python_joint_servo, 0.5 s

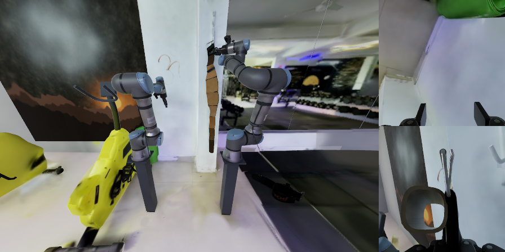R joints -78 -78 -76 -27 136 6, 434 -234 1503, 54 84 -1, 83 -54 -12, 10. L joints -88 -76 -107 -62 89 -114, 494 263 1009, 42 0 -91, 82 43 38, 60. Camera -751 -82 1202, 94 5 -34, 5 -100 -2
right.servo_j([-1.368, -1.369, -1.324, -0.463, 2.367, 0.107])
right.gripper.move(0.010)
left.servo_j([-1.542, -1.328, -1.869, -1.085, 1.561, -1.993])
left.gripper.move(0.060)

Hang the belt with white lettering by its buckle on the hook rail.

right.servo_j([-1.430, -1.393, -1.255, -0.520, 2.431, 0.117])
right.gripper.move(0.000)
